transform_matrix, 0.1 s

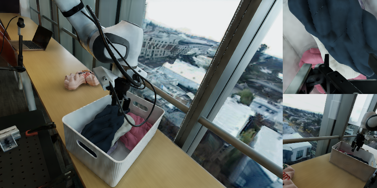R 579 -1 175, -2 1 -100, 11 99 0, 69. Camera 304 -414 552, 61 63 -49, 78 -58 22
matrix: -0.994 0.108 -0.017 0.579 0.108 0.994 0.005 -0.001 0.017 0.003 -1.000 0.175; gripper: 0.069

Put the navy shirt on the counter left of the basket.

matrix: -0.993 0.115 0.001 0.579 0.115 0.993 0.001 0.003 -0.001 0.001 -1.000 0.144
